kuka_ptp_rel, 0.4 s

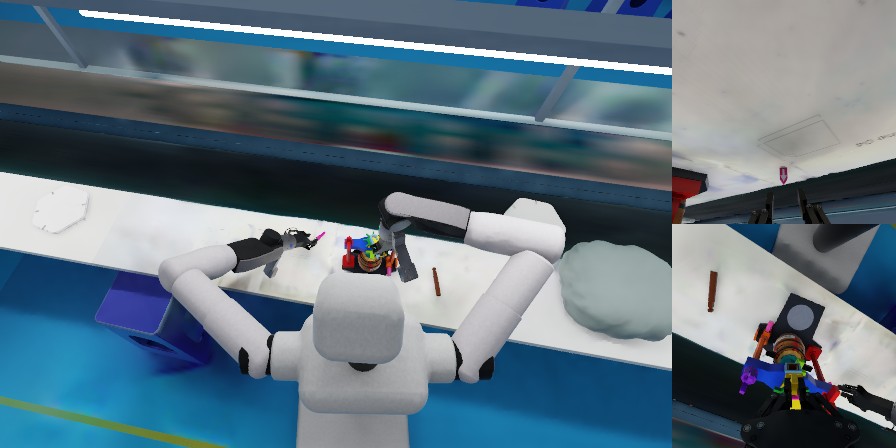R joints 115 36 -108 -111 8 -39 76, 338 -77 274, 6 3 -100, -34 94 0, 7. L joints -85 51 127 -90 95 -9 1, 489 174 53, 48 -45 -75, 68 73 0, 31. Camera -113 34 1297, 47 3 -88, 2 -100 -2

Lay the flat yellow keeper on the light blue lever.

R: PTP_REL {A1 1.19, A2 -1.08, A3 -3.11, A4 0.03, A5 -1.82, A6 0.31, A7 -3.39}
R: GRIP(0.0)
L: PTP_REL {A1 0.05, A2 0.01, A3 -0.02, A4 0.00, A5 0.00, A6 0.03, A7 0.09}
L: GRIP(29.5)
